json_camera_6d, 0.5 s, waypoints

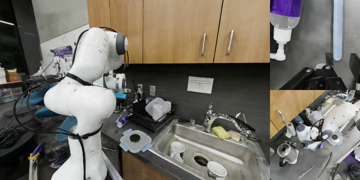R -134 183 1050, -2 97 25, -97 -8 24, 30. Camera 638, -1 -97 -24
{"arm": {"position": [-0.134, 0.183, 1.050], "rotation": [-0.249, 0.237, -0.939, -0.968, -0.077, 0.237], "gripper": 0.030}}

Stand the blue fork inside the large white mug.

{"arm": {"position": [-0.140, 0.198, 1.068], "rotation": [-0.183, 0.239, -0.954, -0.983, -0.033, 0.180], "gripper": 0.030}}
